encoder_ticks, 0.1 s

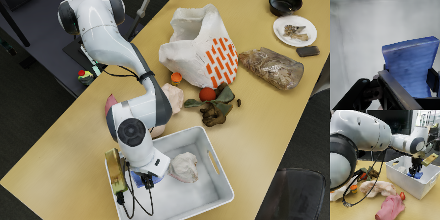R joints -26 39 -2 -68 2 115 -89, 687 -360 119, 10 -4 -99, -86 50 -11, 55. Camera 859 -461 1012, -30 34 -89, 75 66 0
1748,2495,2026,1278,2066,3353,1040,55

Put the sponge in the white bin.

1753,2534,2029,1290,2065,3380,1042,15
